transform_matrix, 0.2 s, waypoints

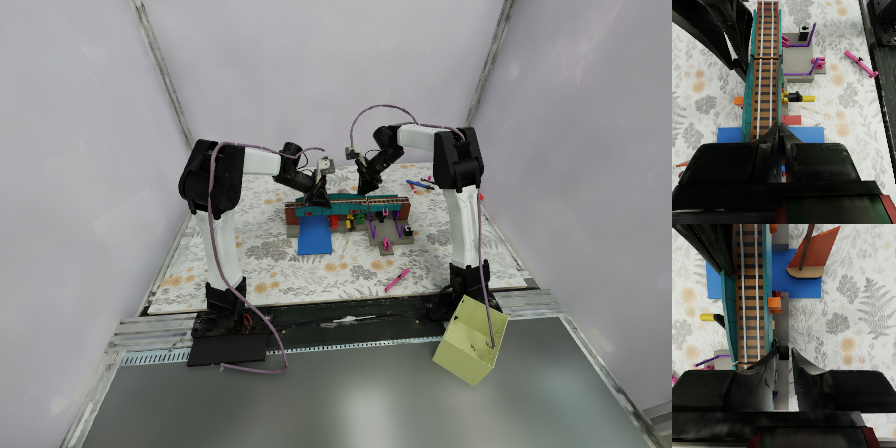R 415 -79 111, -1 71 -70, 100 0 0, 23. L 339 35 122, 0 -87 -50, -100 0 -1, 5. Camera -381 67 707, 73 -6 -69, -8 -100 0
right matrix: -0.001 1.000 -0.005 0.415 0.700 0.004 0.714 -0.079 0.714 -0.003 -0.700 0.111; gripper: 0.023
left matrix: -0.011 -1.000 0.002 0.339 -0.501 0.004 -0.866 0.035 0.866 -0.011 -0.501 0.122; gripper: 0.005

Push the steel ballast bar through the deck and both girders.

right matrix: -0.004 1.000 0.001 0.414 0.700 0.002 0.715 -0.079 0.715 0.004 -0.700 0.111
left matrix: -0.010 -1.000 -0.003 0.338 -0.499 0.007 -0.867 0.036 0.867 -0.007 -0.499 0.122; gripper: 0.022
